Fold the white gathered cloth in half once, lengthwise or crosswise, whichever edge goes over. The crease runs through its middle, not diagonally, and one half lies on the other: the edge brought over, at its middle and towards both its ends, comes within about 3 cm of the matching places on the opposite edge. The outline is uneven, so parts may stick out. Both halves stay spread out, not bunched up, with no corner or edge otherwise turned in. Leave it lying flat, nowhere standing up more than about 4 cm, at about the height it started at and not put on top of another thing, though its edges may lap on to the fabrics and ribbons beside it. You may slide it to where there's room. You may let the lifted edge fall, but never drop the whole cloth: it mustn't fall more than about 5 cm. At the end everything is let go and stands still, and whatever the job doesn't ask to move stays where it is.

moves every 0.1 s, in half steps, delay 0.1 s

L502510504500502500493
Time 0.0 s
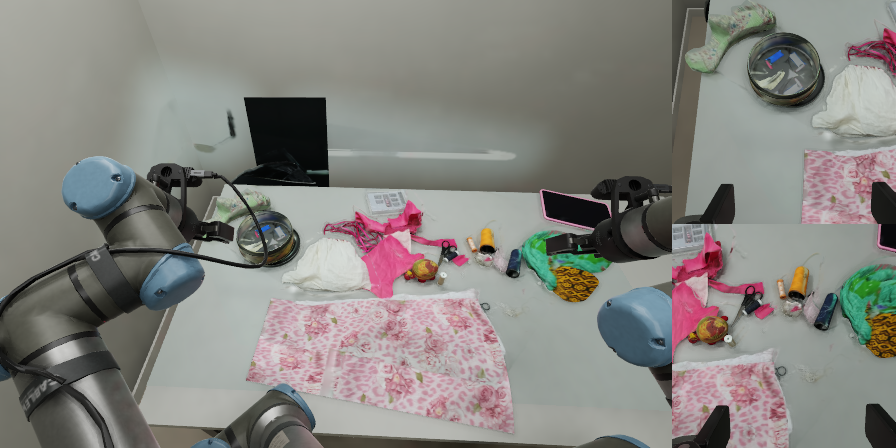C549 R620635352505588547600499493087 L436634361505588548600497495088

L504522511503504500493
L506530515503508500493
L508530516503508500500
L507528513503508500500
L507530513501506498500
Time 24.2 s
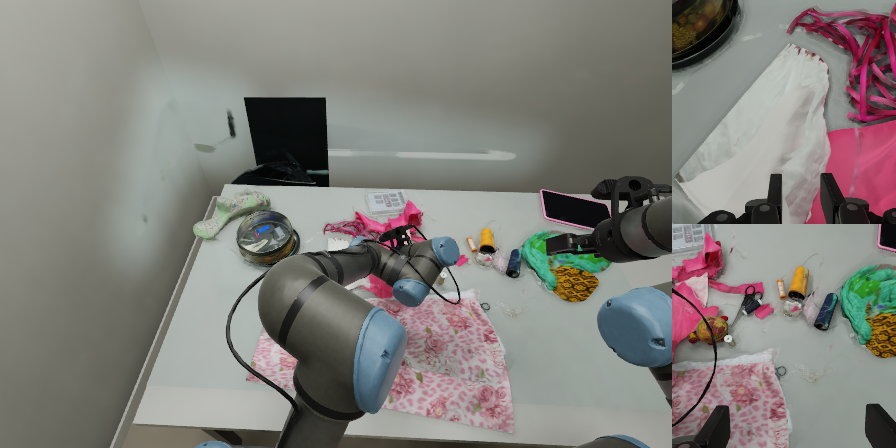C549 R620635352505588547600499493087 L528721405448574541578523558029

L516464492
L515466491
L515464491
L516464490
L515464491
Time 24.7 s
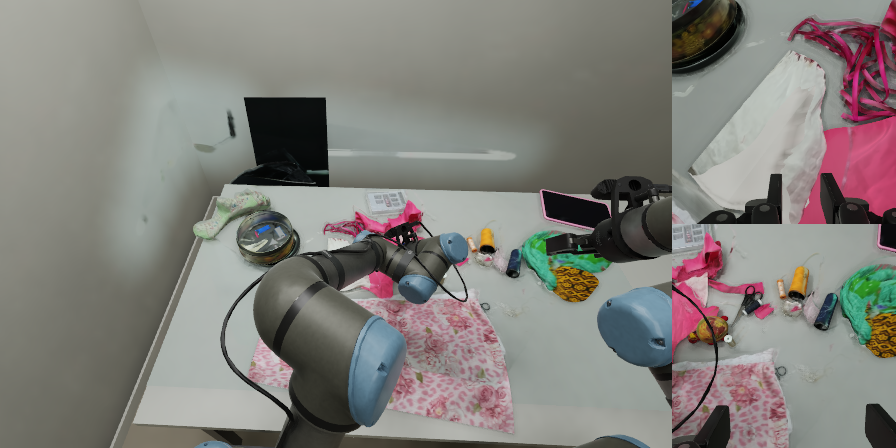C549 R620635352505588547600499493087 L531714403448574541578523558029

L515466491
L515466491
L515466491
L516464490
L515464491
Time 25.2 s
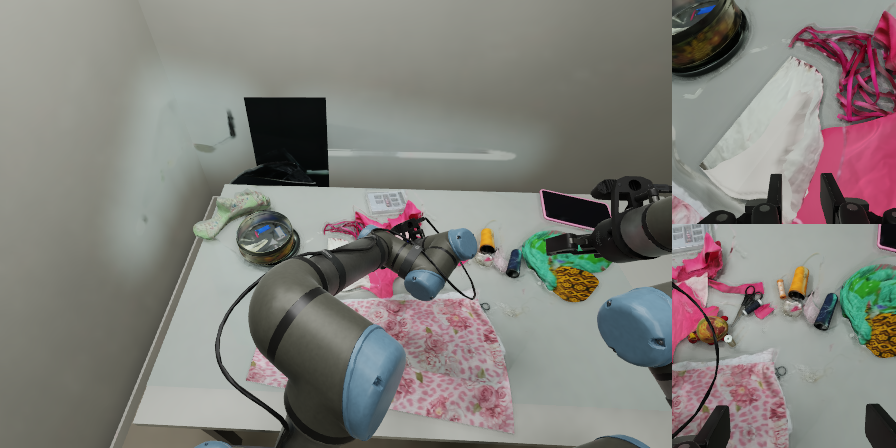C549 R620635352505588547600499493087 L534709401448574542578523558029

L516464490
L515464491
L516464490
L515466491
L513466490
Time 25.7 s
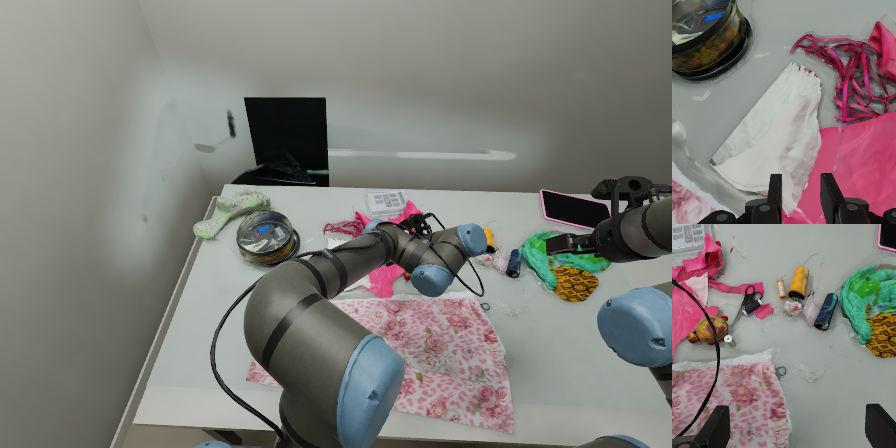C549 R620635352505588547600499493087 L537702398448574542578523558029

L513466490
L516464490
L516466490
L515464491
L513466490
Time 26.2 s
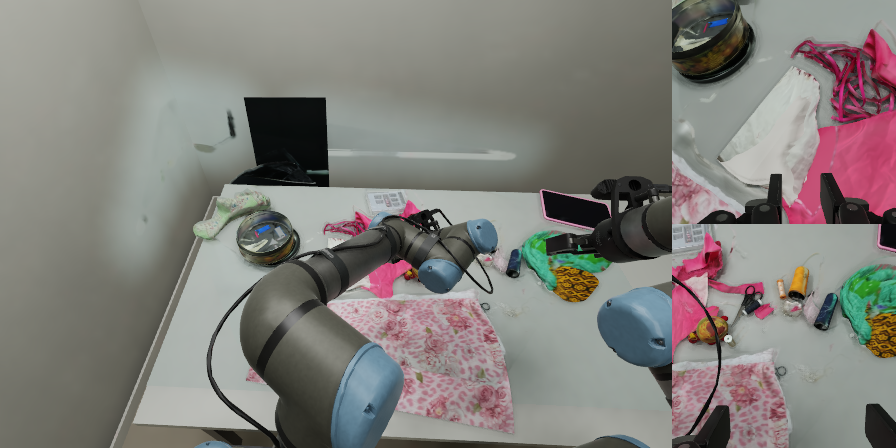C549 R620635352505588547600499493087 L540696396447574542578523558029

L516464490
L516466490
L511476493
L504488498
L501494498
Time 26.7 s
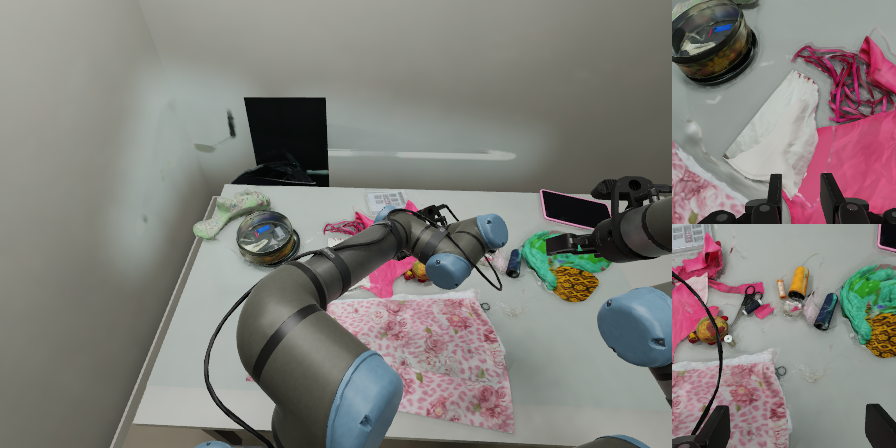C549 R620635352505588547600499493087 L542690395448574542578523558029

L501496498
L501496498
hold
hold
hold
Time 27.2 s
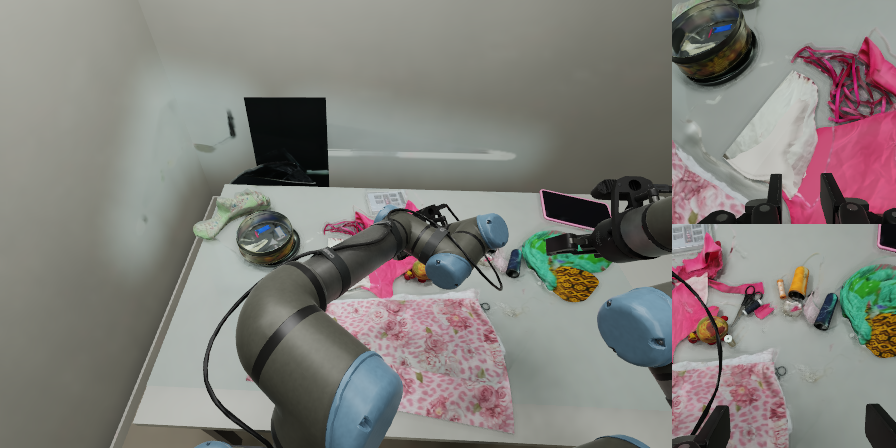C549 R620635352505588547600499493087 L542690395448574542578523558029

hold
hold
hold
hold
hold
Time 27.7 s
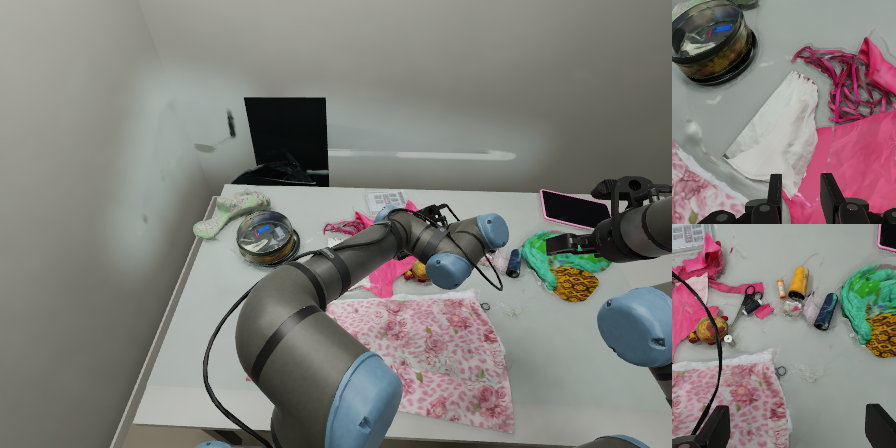C549 R620635352505588547600499493087 L542690394448574542578523558029

hold
hold
hold
hold
hold
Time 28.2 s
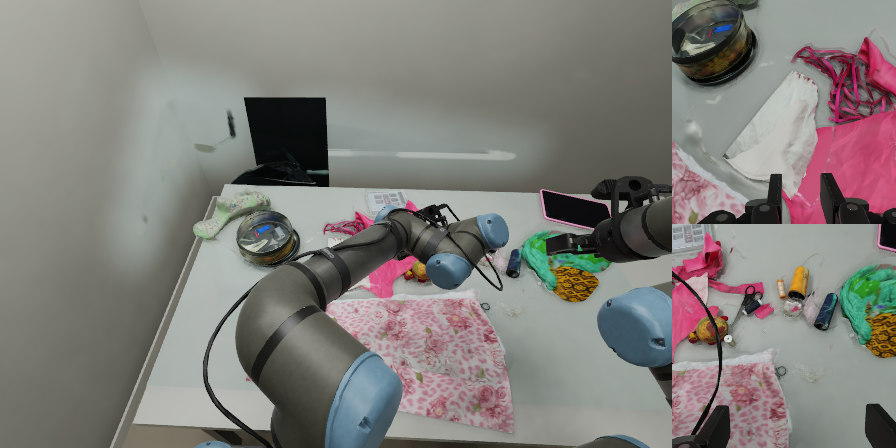C549 R620635352505588547600499493087 L542690394448574542578523558029

done
